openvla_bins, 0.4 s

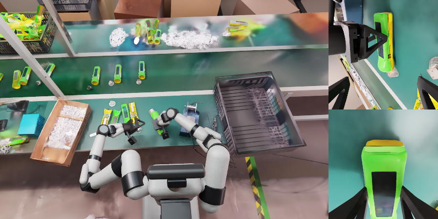R -33 109 1384, -10 28 95, -93 31 -19, 40. L -156 107 1289, 72 -3 70, -60 49 63, 86. Camera 1303, -1 -48 -87

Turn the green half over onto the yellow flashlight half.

129 123 122 128 127 127 167 128 128 128 128 128 128 248
